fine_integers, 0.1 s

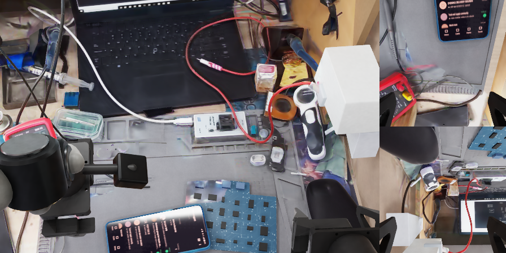R 254 -182 127, 79 -1 -61, 3 100 2, 89. L 305 180 119, 0 0 -100, -100 -3 0, 89. Camera 16 38 821, 50 -4 -87, -8 -100 0
25436,-18199,12652,449,22311,19,8878,30451,18038,11852,22549,-21841,61,8891

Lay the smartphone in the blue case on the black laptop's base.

25436,-18199,12652,449,22311,19,8878,30228,15396,10947,22112,-21577,246,8887
